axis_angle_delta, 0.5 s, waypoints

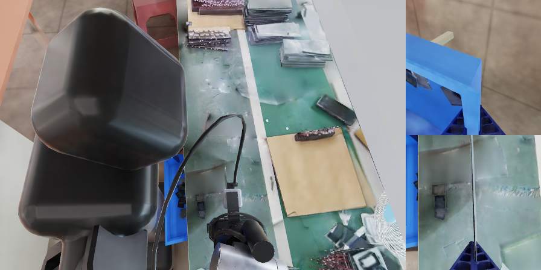R 240 -107 211, 1 50 -87, 100 -1 1, 2. L 81 173 -67, 25 -46 -85, -8 87 -49, 11. Camera 158 -204 948, 3 43 -90, 100 -7 0

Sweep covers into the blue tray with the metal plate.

right position: -2.3 3.1 -6.1; rotation: -0.36 0.83 0.42 0.9; gripper: 0.0
left position: 0.0 0.0 0.1; rotation: -0.02 -1.00 -0.09 0.4; gripper: 0.0
